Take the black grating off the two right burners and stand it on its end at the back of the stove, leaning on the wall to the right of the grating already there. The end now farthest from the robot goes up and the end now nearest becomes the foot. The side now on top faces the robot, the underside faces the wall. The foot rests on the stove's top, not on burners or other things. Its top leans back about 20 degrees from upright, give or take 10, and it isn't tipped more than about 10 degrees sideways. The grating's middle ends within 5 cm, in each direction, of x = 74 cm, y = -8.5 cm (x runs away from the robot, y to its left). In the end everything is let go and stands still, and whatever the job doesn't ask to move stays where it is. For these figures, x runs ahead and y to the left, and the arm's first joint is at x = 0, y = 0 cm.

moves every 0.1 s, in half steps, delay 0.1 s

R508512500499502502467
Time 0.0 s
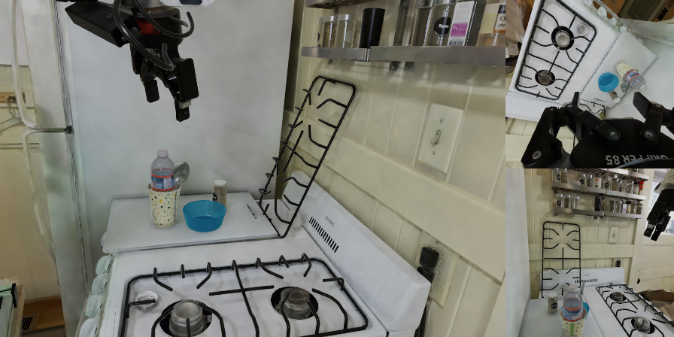C518 R464527396504595531430480569086e356470317

R518524497497502505467
R536548494492506508471
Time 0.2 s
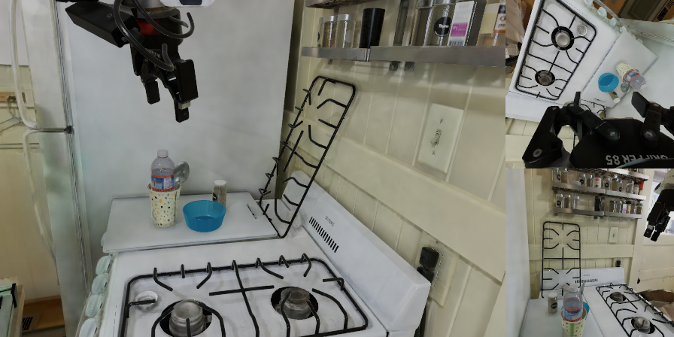C518 R464527396504595531430480569078e356469317

R552566494491508511481
R560574492489510511491
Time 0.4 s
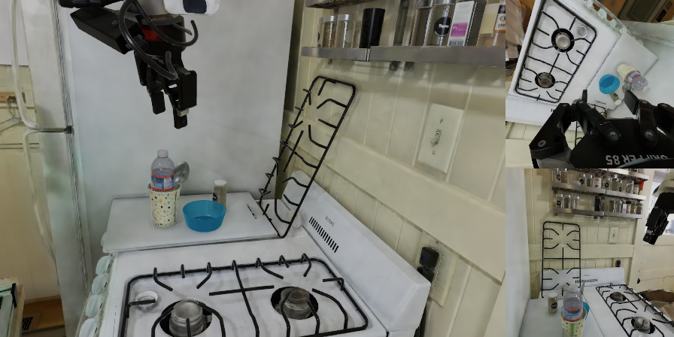C518 R466531396502595530431479570058e358468319

R568580490485510512500
R570578489485510512500
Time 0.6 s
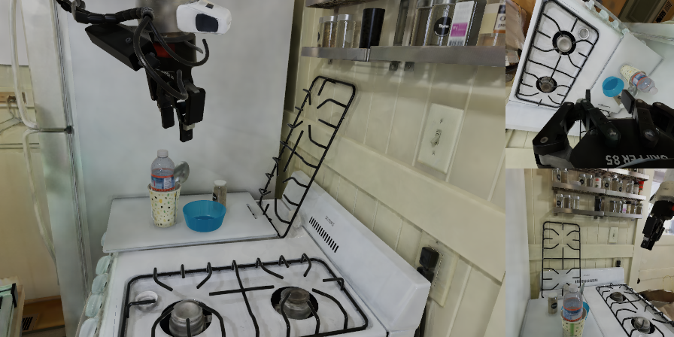C518 R469537396499596528434479572053e363466322

R574576490483510513500
R560550492488508509500
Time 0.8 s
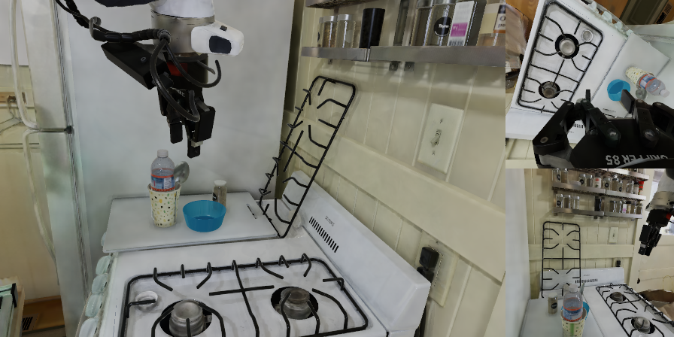C518 R473543395496597525436478574053e368464325

R562552492486508510500
R564554491484510510500
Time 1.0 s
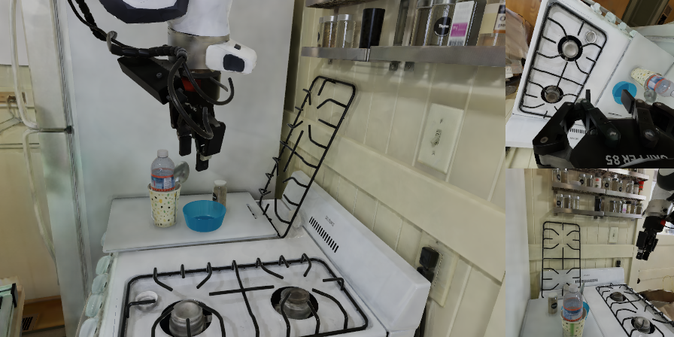C518 R476548395493597522438478575053e373462329

R568564490483512513500
R558550493486510510500
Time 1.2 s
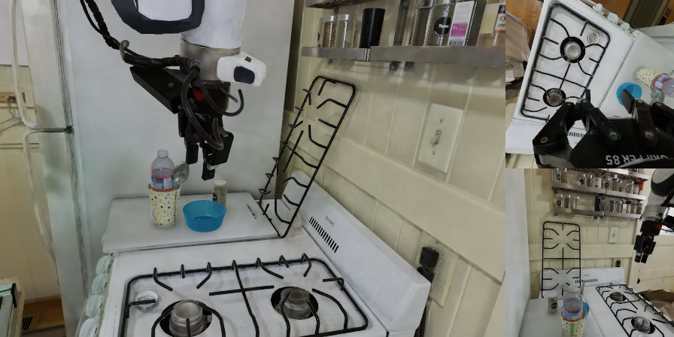C518 R479552394491598520440479577053e378461332

R561556494486510510500
R562560493485512512500
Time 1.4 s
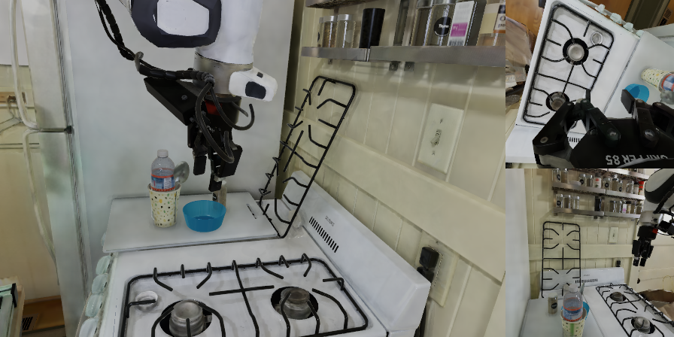C518 R482557394488598517442479579053e384461336

R568566492481514515500
R556550493484510510500
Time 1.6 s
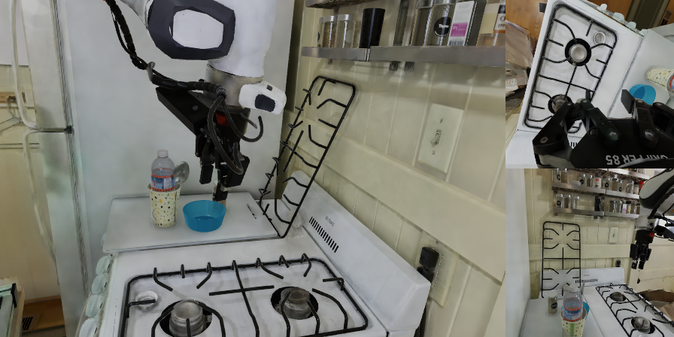C518 R485562393485598514445480581053e389461339

R558556493483510513500
R558560493481512515500
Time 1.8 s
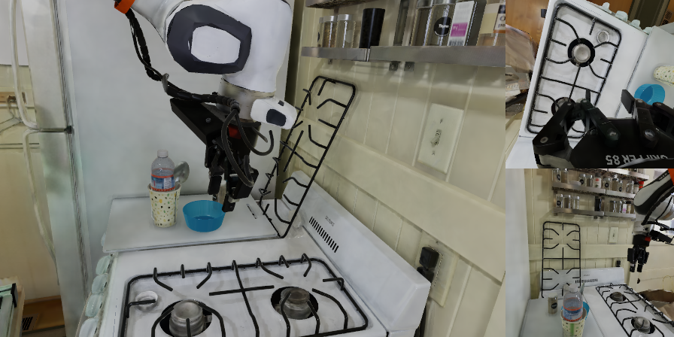C518 R489567393482598512447481583053e395461343

R561568490480514518500
R549552491482512517500
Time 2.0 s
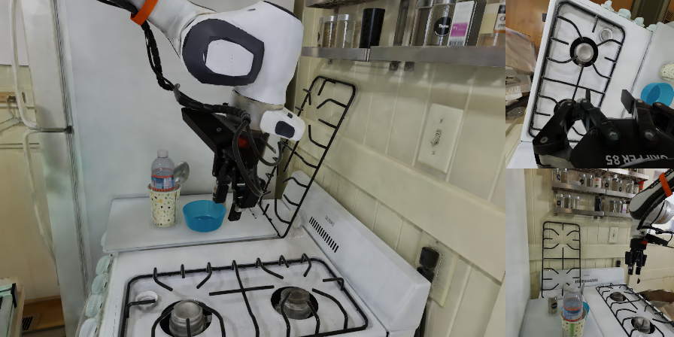C518 R492571393480597509450482585053e401462346

R549556491480512520500
R551560490479514522500
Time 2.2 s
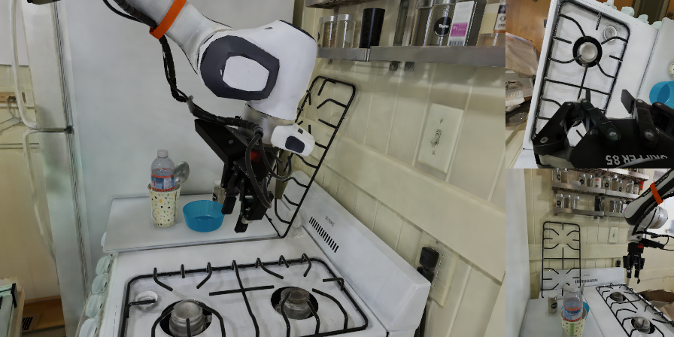C518 R495577392476597506453483587053e407464350

R552562492477514523500
R556570491474516526500
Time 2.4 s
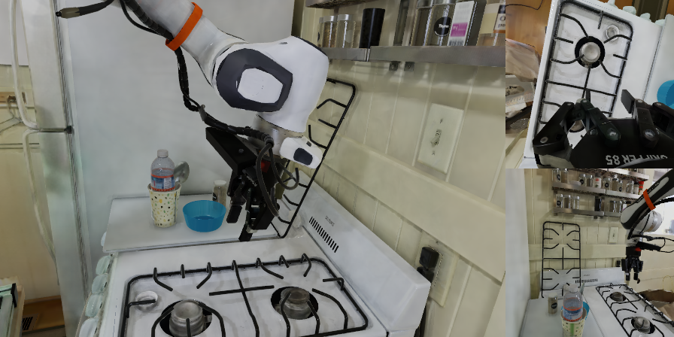C518 R498581392472596503457484589053e413467354

R554572494474518528500
R548564495476516525500
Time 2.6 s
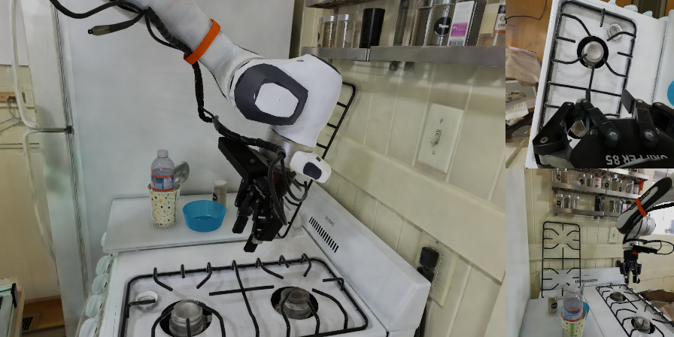C518 R500587391466594499461487591053e420470358

R545556496477514523500
R537544498479514522500
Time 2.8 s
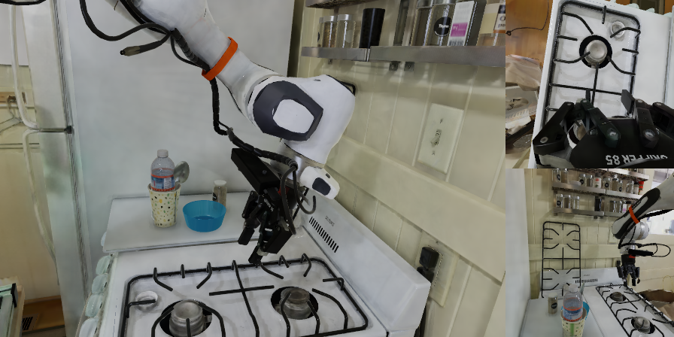C518 R503592391460592495465490593053e427475362

R531534500482514519500
R529524500484512517500
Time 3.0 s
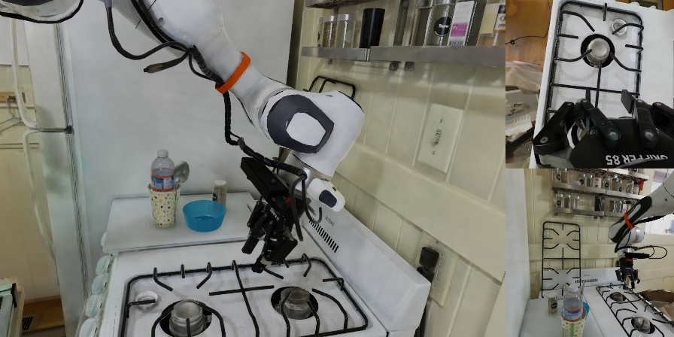C518 R505597391456589492468492594053e433480365

R525516501487510514500
R519512503489510513500
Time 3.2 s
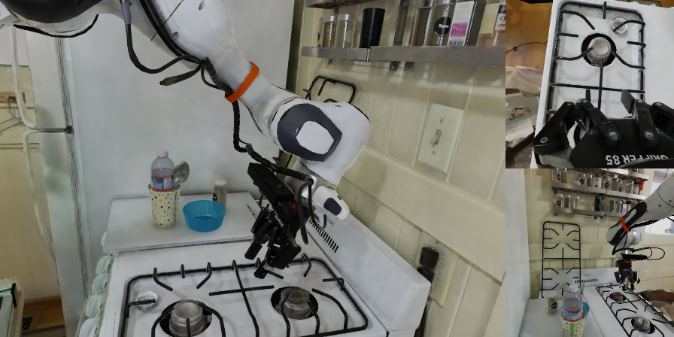C518 R506599391452587490470494595053e436484367

R517510502489510511500
R513508503491510511500
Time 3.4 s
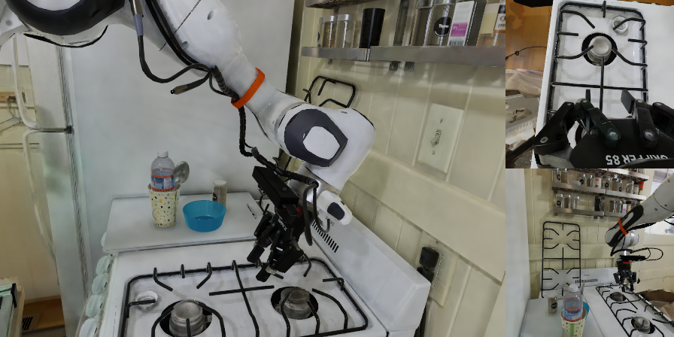C518 R507601391450586489471496596053e439487368

R513510503491510511500
R511508503491510511500
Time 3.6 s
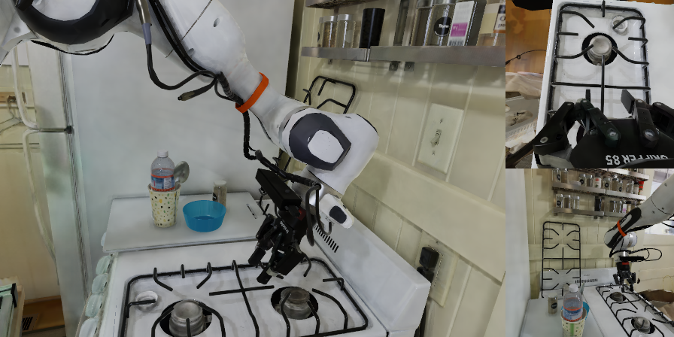C518 R508602391448585487473498596053e441489369

R511502503494508510500
R509498504496506507500
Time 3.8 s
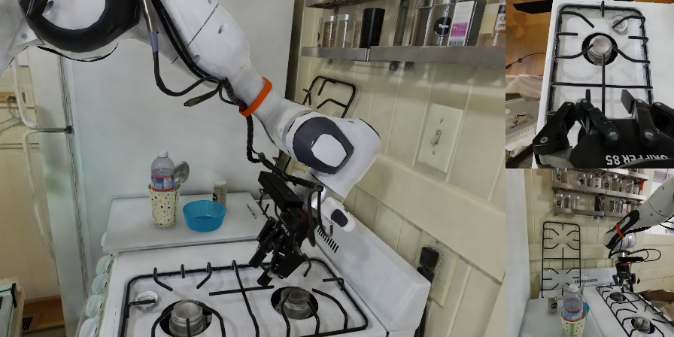C518 R508603391447583486474499597053e442491369

R507494504497506505500
R505490505499506504500
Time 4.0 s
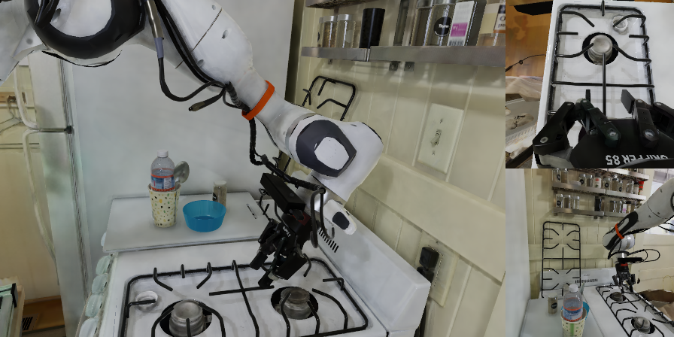C518 R508604390446583486474500597053e443492370

R503488505499506502500
R503488503499506502500
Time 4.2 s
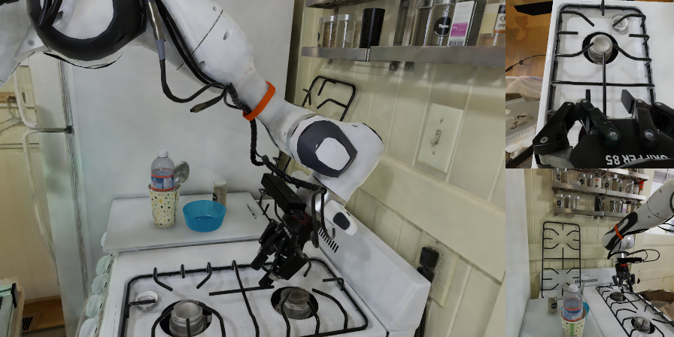C518 R509604391445582486474500597053e444493370

R503492503
R501496504
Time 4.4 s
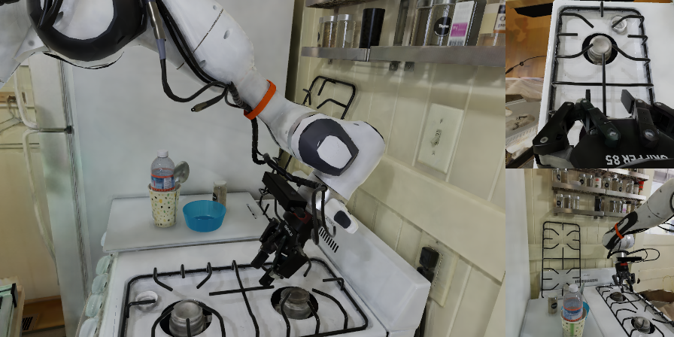C518 R509603391445582486475500597053e444493370

hold
hold
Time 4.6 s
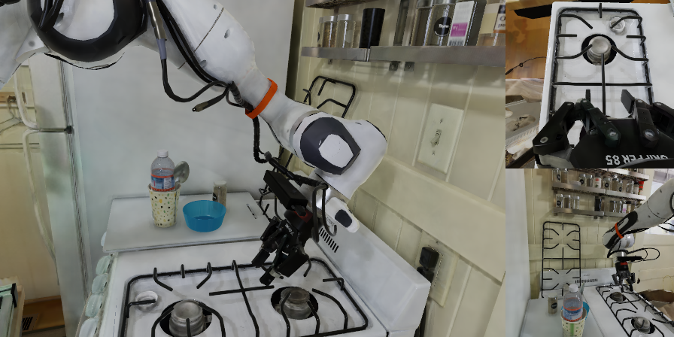C518 R509603391444582486476500597053e444493370

hold
hold
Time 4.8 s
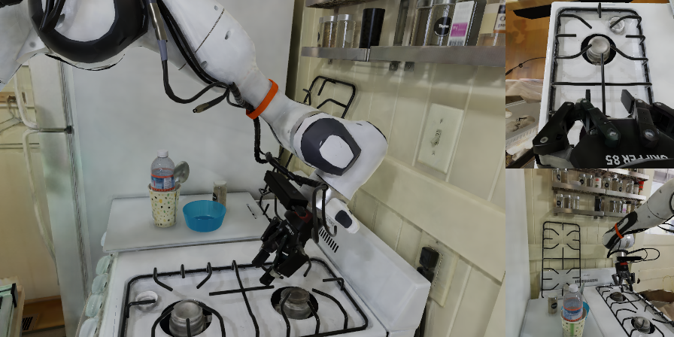C518 R509603391444582486477500597053e444494370

R496514501
R492528502
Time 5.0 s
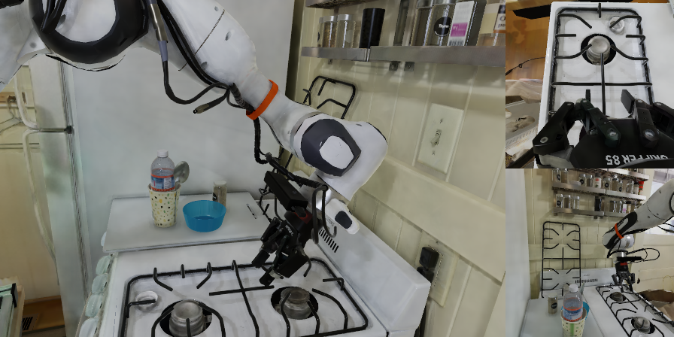C518 R509603391444582487477500597053e444494370

R490540501
R488548501
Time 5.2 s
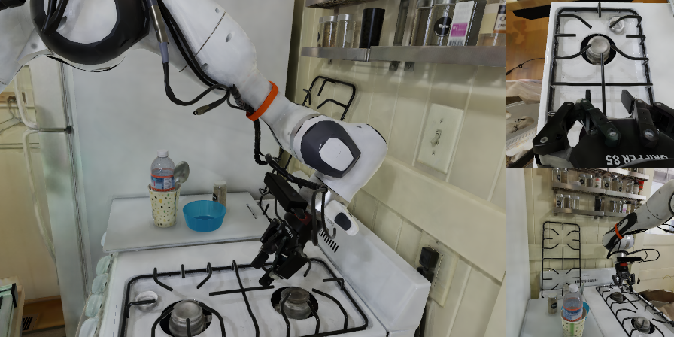C518 R508604391443581486477500597053e445494370

R490548503
R490544503
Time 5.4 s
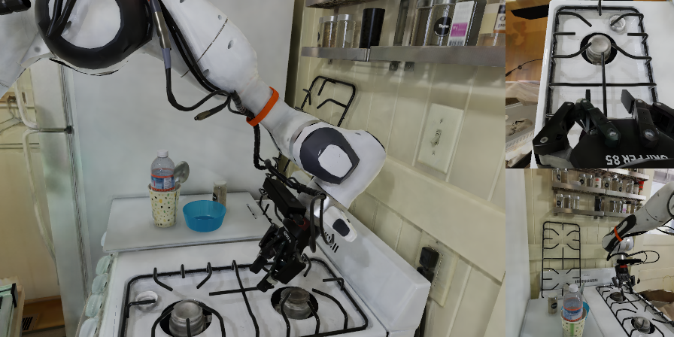C518 R508607391443581486477500597053e445496370

R490536503
R492528502
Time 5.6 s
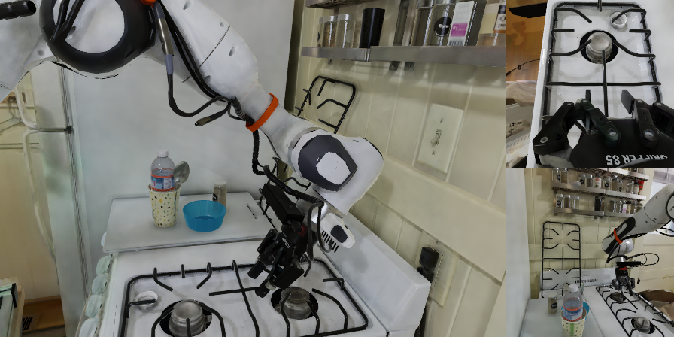C518 R507610391442581486477501597053e446497371

R492524502
R492524502
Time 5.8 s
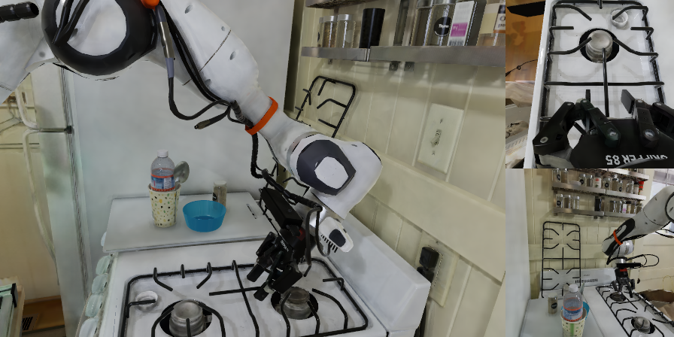C518 R507612391442580486477501597053e446497371

R492524502
R492520502
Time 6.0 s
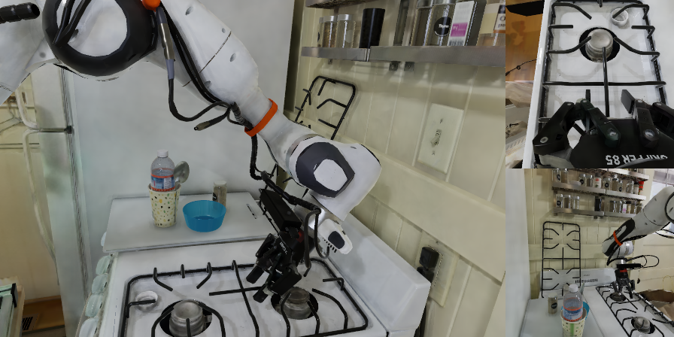C518 R507613391442581486477501597053e446497371

R494516502
R494512502
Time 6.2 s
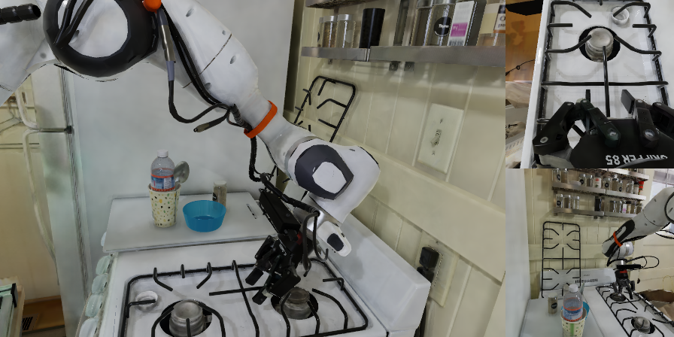C518 R506614391442581486478501597053e447497371

R496510501501498496460
R497510503501498496460
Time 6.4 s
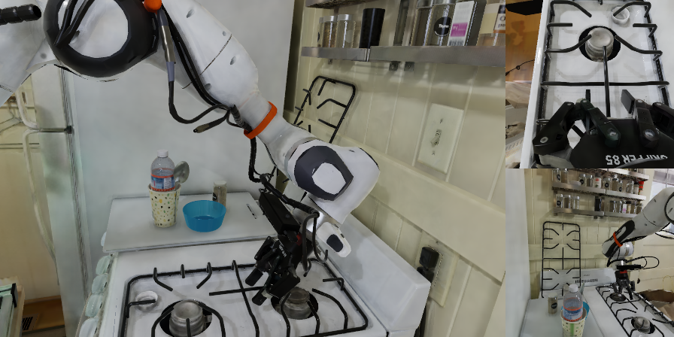C518 R506614391442581486478501597052e447498371

R497510503501498496460
R496508501501498496460
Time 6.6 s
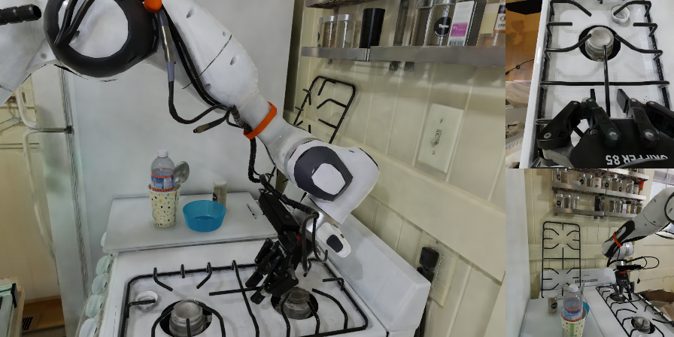C518 R506615391443581486477501597035e447498371

R496502499501498498470
R496498499501498498480
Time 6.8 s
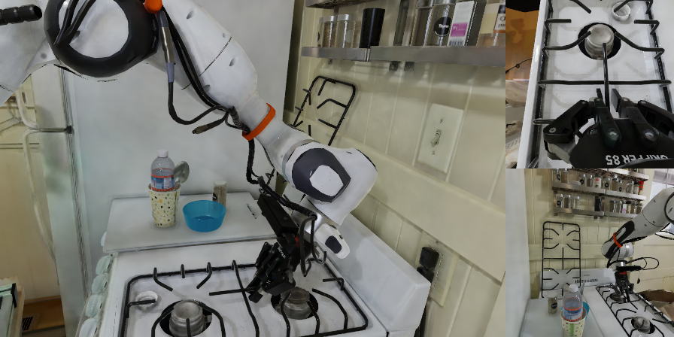C518 R506616391444581486477501597015e446498372

R497492497502498499490
R498492499502498499493
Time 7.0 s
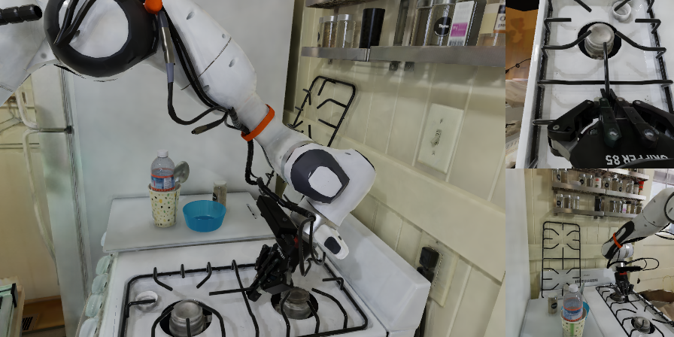C518 R506616391444582486477501597007e446497372

R498492499500498500493
R498492499500498500492
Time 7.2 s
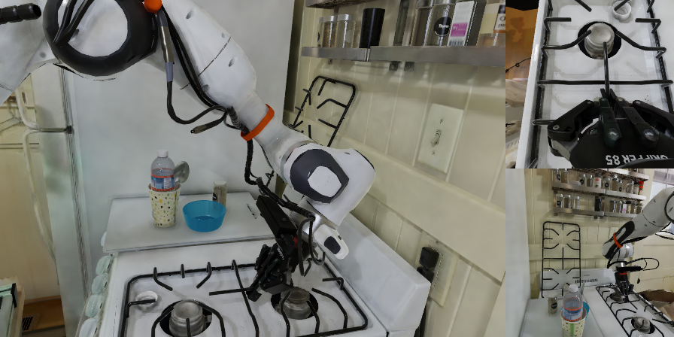C518 R506616391444582486477501597007e446497372

R498492499
R498492499
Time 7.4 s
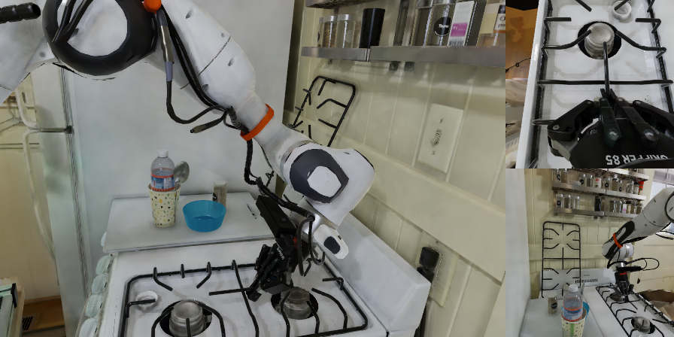C518 R506616391444582486477501597007e446497372

R498492499
R499492498
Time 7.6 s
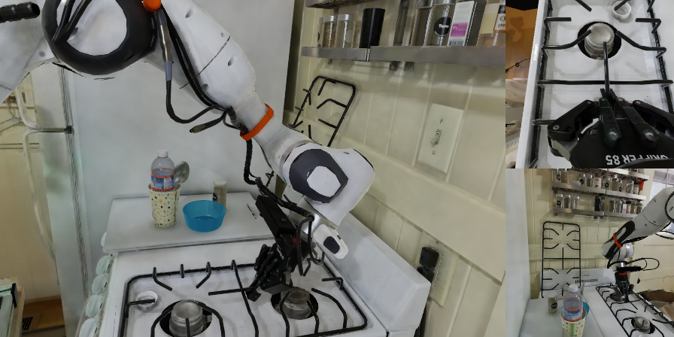C518 R506616391444582486477501597007e446497372

R499492498
R501492498
R501492498
R501492496
R501492496
R501492496
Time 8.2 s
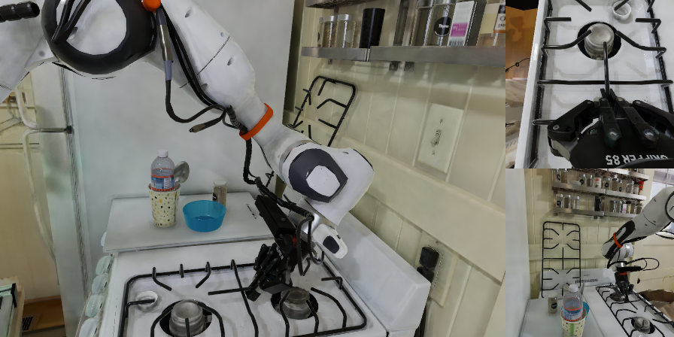C518 R506616391444582486477500597007e446497372

R501494496
R499494498
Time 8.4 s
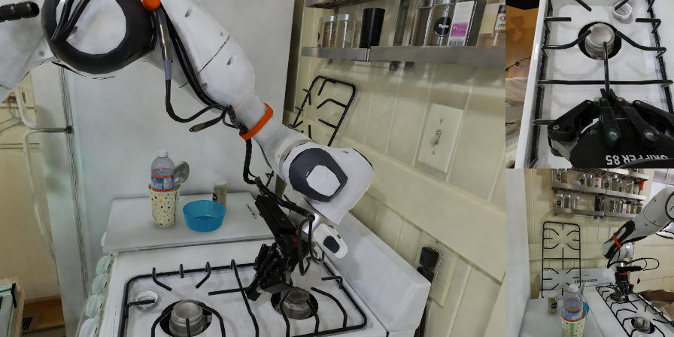C518 R506616391445582486476500597007e446497372

R499494498
R498496499
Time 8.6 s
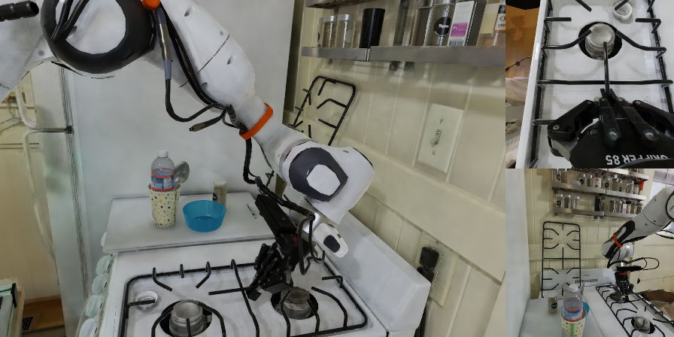C518 R506616391445582486476500597007e446496372

R498496499
R498490499500502500492
R498482499501502496492
R495458497505502486492
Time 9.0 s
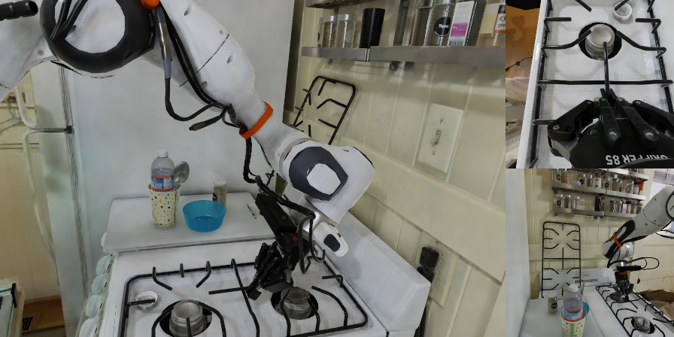C518 R506615391445582486476500597007e445496371

R495438497507502479492
R491414496510500468492
